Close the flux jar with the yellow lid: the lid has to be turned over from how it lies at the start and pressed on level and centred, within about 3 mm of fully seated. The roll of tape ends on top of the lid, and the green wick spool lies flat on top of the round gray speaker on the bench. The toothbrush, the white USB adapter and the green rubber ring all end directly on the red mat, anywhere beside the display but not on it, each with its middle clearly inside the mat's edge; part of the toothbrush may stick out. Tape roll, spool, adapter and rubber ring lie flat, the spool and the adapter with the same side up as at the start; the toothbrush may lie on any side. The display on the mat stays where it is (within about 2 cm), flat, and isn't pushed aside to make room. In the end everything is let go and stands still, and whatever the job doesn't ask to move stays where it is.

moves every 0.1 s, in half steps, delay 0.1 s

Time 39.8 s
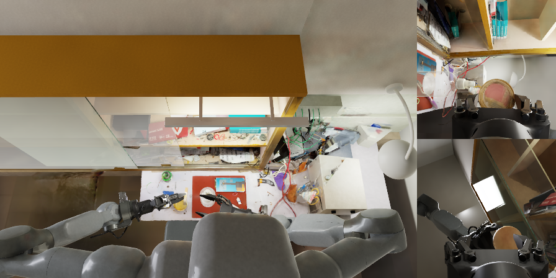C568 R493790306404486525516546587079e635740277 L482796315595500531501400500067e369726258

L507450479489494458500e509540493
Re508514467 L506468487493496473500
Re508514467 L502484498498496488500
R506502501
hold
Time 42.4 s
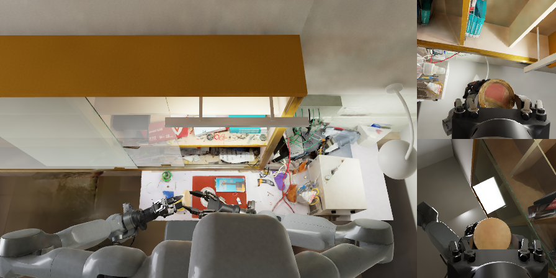C568 R481787309404485525516547587067e632751270 L484786311590476536473404506066e371733258

R500498500500500500490
R500500500500500500495
R500500500500500500495 L500500500500500500516
R500500500500500500495 L500500500500500500516
R500500500500500500505 L500500500500500500512
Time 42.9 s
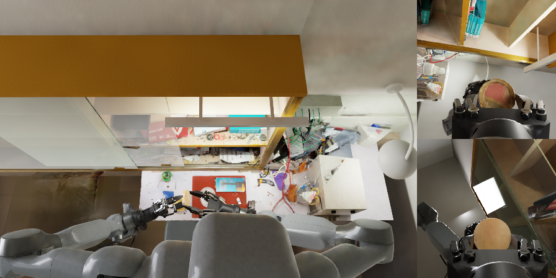C568 R481787310404485525516547587066e632751270 L484786311590476536473404506074e371733258

hold
hold
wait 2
L488502496
L479506491
L456524484503504508500
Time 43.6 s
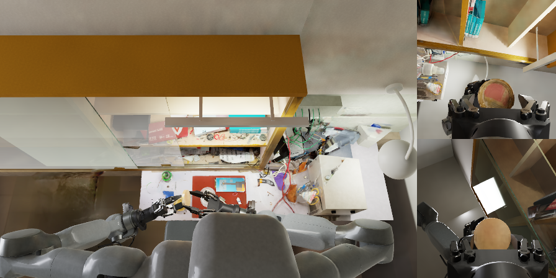C568 R481787309404485525516547587066e632752270 L482786310590476536472404505081e370731257

Re500510482 L436536478508506515500
R496510501497502492500e505506478 L437560490520510535495
R493518505494506483500 L450580497529516552495
R483532506491512462500 L456580510535518557490
R475546509489516446500 L462578513535518557492
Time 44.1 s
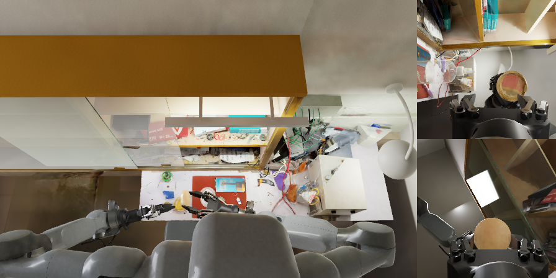C568 R480794311405503531529547583066e631753269 L469803306598504521507401488075e368724255

R469540504487514442500 L466574514537518557490
R467542506488514440500 L468572512537518557494
R461542505487514442500 L470570510535518555491
R455544504487514442500 L473570509533518555493
R452554500489514444500 L473570509533520555491
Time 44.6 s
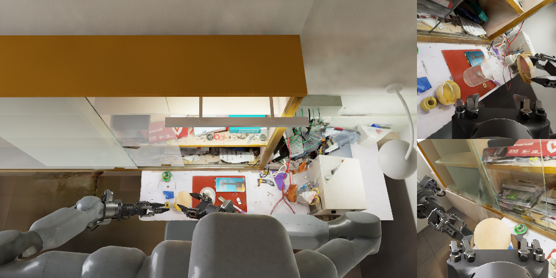C568 R478812313428557540564531570066e623758279 L460823308588546514547423457063e367718253

R448560499489512448500 L475566507535520555494
R456574496488510456500e343548576 L473568507535520555491
R460576495491508464500e368520565 L475568503531520555493
R480580497495506473500 L480568501529518552491
R489580494496504481500 L484566498530520550494
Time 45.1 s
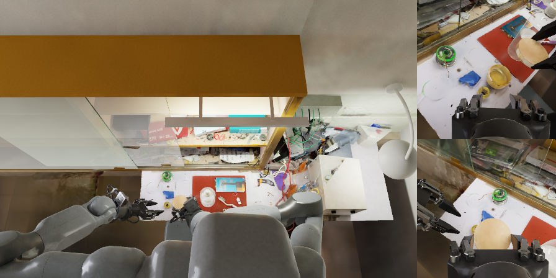C568 R473834314467586540580504559066e588773296 L450845312551582524566480427049e367718253

R505582491496502487500e473502509 L491548495520514535495
R510578487497502494500e489498509 L499528494512508520500e504532499
R511556495 L496514497505504511500e503518492
R506536497 L503504494
R503516496
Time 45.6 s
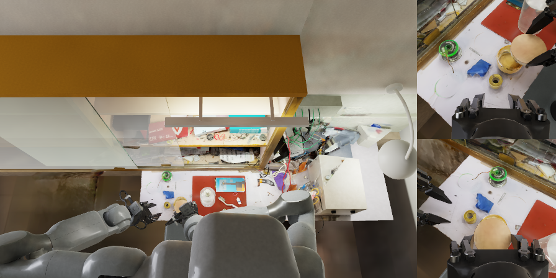C568 R475849312473588539581500558066e583774298 L448852311537588530562500422045e368724254

R502506498
hold
hold
hold
hold
hold
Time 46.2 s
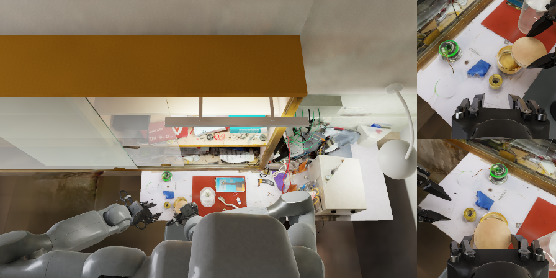C568 R475851311473588538582500558066e583774297 L448852311537588529562500421045e368724254

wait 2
R497504508
R492508513
R486514528
R477516539
R486520532502498500500
R492524515
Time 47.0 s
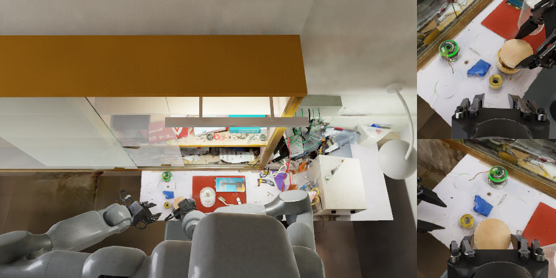C568 R472854317473588538581500558066e581774298 L448852311537588529562500421045e368724254

R499524504
R498518500
R499514494
R499514492
R501512492
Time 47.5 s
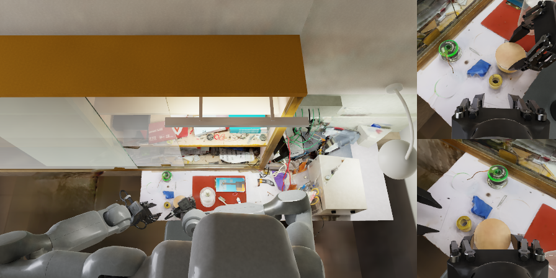C568 R472859318472588539581500559066e581774298 L448852311537588529562500421045e368724254

R501508494
R501506494
R503506494
R503506494
R503506494
R503506494
R503506494
R503506494
R503506494
R503506494500500498514
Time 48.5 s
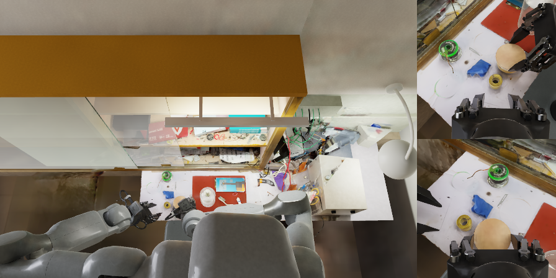C568 R472859318472588539581500559066e581775298 L448852311537588529562500421045e368724254

R503506494500500498509
R499502496500500500505
R496496499
R496496499
hold
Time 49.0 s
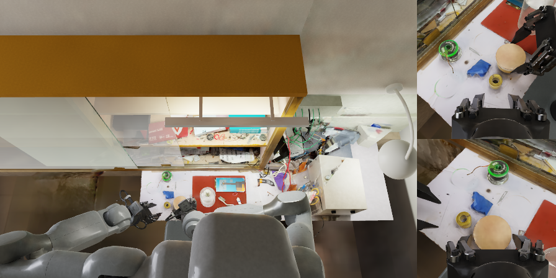C568 R472861317473588539581499559075e580775298 L448852311537588529562500421045e368724254

R498486500
R498476500
R497440494500496500500
R497408492500494500500
R493382489500488502500 L507506507
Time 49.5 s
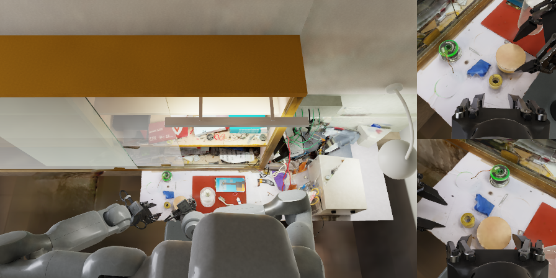C568 R472850315473589538580499560075e581771301 L448852311537588529562500421045e369725255

R494374485502486502500e505440557 L515510512
R504370488502482502500e511416572 L531520524
R511368493504474501500 L542530536
R539376507506468501500 L534538531
R561384514504462503500e597350547 L516542520
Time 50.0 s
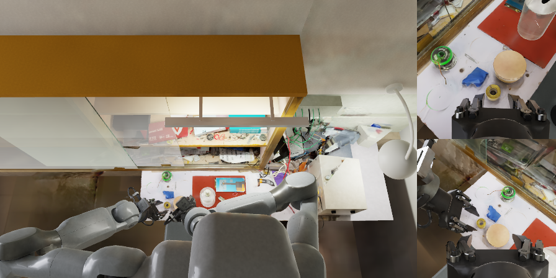C568 R473822309466589531568500574075e586756311 L455857315537588529562500421045e370733258

R587404528504460501500e630326523 L499532510
R603416546508460499500 L497518504
R588446540504474499500 L498506502502500500495
R566466537504486497500e563366480 L500502500500502500495
R535484523504494497500e525420491 L500502500500500500490
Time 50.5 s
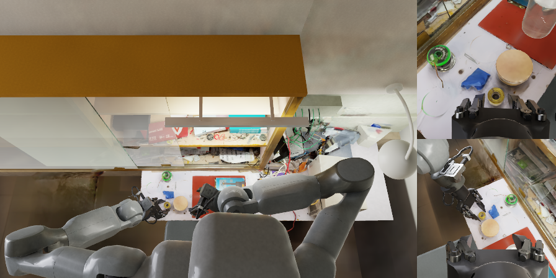C568 R491803312456588516538502593075e611722312 L456862317537588529561500421041e372738260

R516492518 L498502502500500500490
R505498505 L500502500500500500490
R504500503 L502500500500500500490
L502500500500500500490
L500500500500500500490
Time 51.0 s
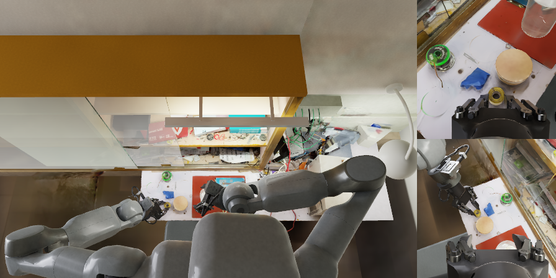C568 R493802314456588518538500593075e614714311 L456863317537588529561500421028e372738260

L500500500500500500490
L500500500500500500495
L500488500500500500495
L500476500500500500495
L506450503502500500505
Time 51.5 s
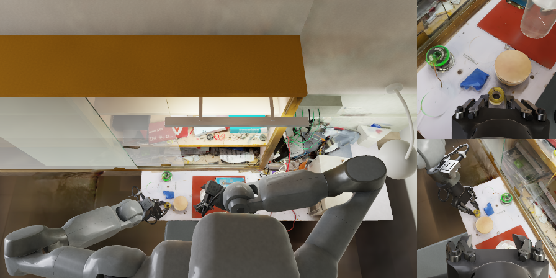C568 R493802314456588518538500592075e614714311 L456861317537588529561500421027e372738260

L514430504
L558440508
L593462512
L586496507
L548522506
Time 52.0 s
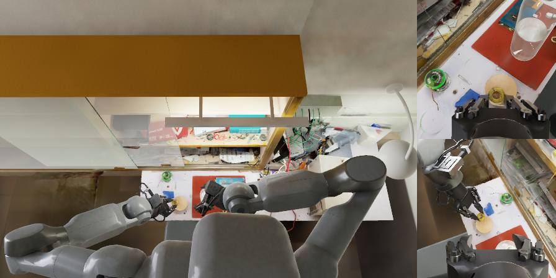C568 R493802314456588518538500592075e614714311 L468850318537588530561501421027e373738261

L510528501
L500518498
L496508499500498502517
L500504500498500500517e501498508
L500502498498500500512e499496508
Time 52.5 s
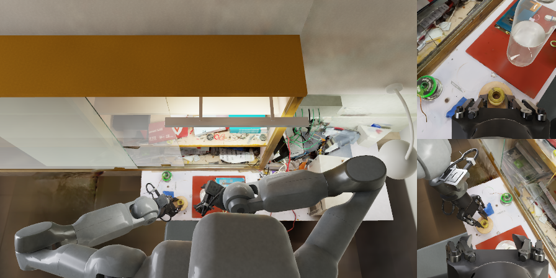C568 R493802314456588518538500592075e614714311 L472854319537588530562501421036e375744263

hold
hold
hold
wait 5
L496490497
L493482495
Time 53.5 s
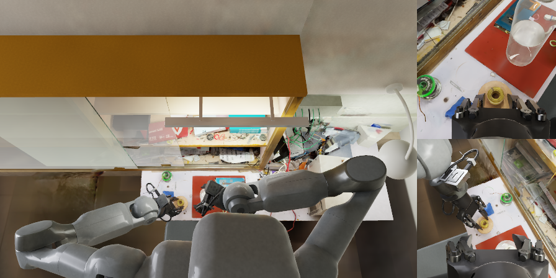C568 R493802314456588518538500592075e614714311 L472854318537588529562500421043e375743263

L481462487
L474448480
L465444471
L462444465
L468462470
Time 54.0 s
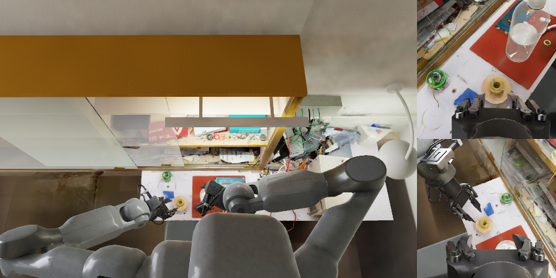C568 R493802314456588518538500593075e614714311 L465843314536588530562501421043e370732259

L483476480
L495488489
L499496494
hold
hold
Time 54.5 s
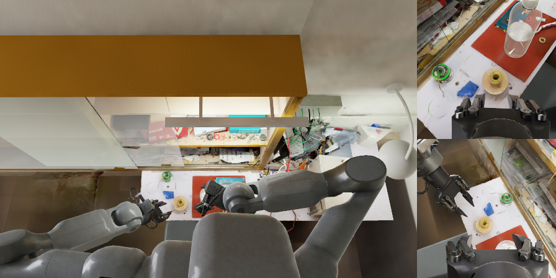C568 R493802314456588518538500593075e614714311 L461839311537588530562501421043e368723255

hold
hold
hold
hold
hold
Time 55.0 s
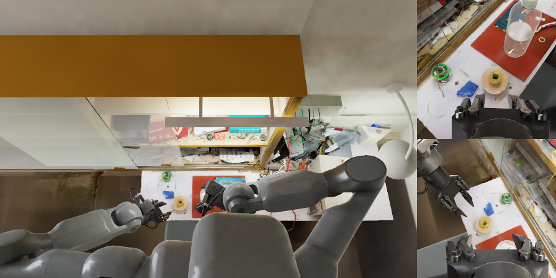C568 R493802314456588518538500593075e614714311 L461839310537588529562501421043e368723255

hold
hold
hold
hold
hold
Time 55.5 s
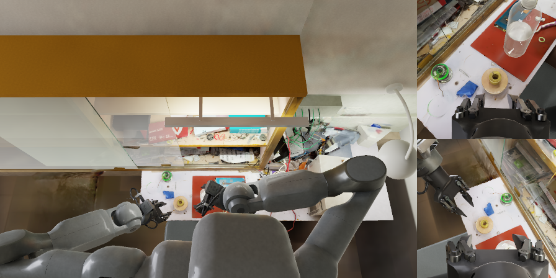C568 R493802314456588518538500593075e614714311 L461839310537588529562500421043e368723255

done
